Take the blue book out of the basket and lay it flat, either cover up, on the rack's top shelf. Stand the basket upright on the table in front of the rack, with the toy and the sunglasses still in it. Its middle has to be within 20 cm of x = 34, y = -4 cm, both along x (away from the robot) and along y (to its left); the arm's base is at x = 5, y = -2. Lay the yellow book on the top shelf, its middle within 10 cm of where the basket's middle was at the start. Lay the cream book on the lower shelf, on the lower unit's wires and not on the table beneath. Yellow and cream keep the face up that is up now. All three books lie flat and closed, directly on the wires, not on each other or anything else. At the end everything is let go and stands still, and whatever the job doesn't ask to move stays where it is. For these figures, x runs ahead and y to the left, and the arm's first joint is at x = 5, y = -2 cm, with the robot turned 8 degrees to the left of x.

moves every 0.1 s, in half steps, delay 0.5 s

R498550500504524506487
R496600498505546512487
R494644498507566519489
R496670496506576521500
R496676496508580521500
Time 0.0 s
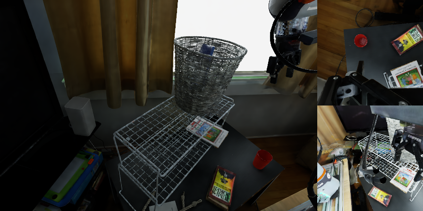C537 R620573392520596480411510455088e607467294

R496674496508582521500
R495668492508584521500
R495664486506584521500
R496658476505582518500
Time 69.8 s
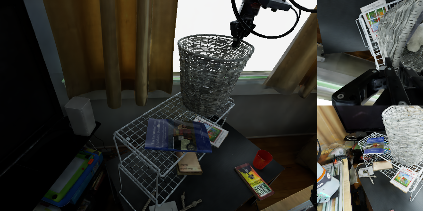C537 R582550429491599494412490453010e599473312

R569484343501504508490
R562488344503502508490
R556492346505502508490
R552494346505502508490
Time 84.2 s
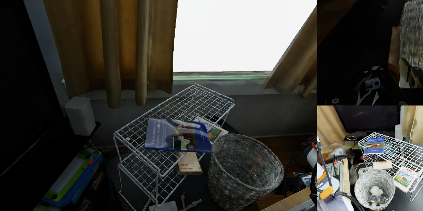C537 R643708356409541502459409502024e664569335

R514364477500498496484
R519352485506504500490
R525340494514508505490
R530336504519512508490
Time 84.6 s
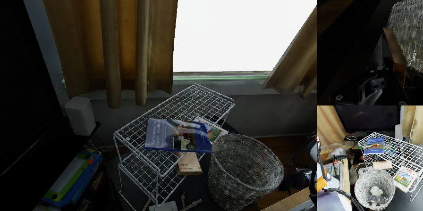C537 R646700357410544499456410500015e665559337

R535338511523514510490
R535336513525516510490
R531336516527516510490
R517328517523520510490
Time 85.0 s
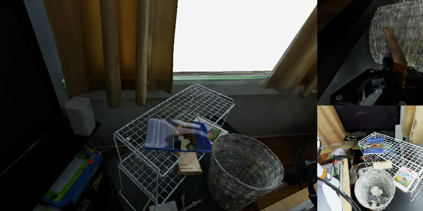C537 R650683357410544500456410499015e666544336

R504320520521524510490
R477314516513530509490
R453308510507536509490
R420316500497540508490
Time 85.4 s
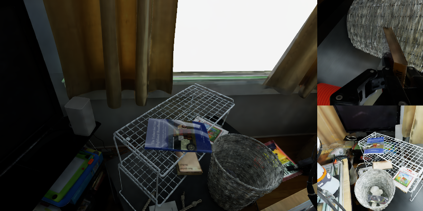C537 R657662360408538509461408494015e668530331

R392322493489542507490
R362342493488540505490
R344360496488536501490
R325390502490530497490
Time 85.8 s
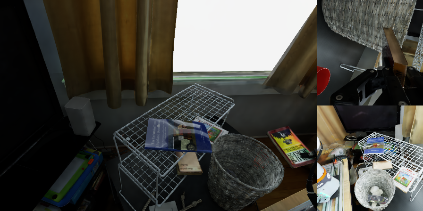C537 R659639362407532520466406492015e665514324

R315412507492526493490
R310430513495522492490
R312442517497518490490
R323450526497512488490
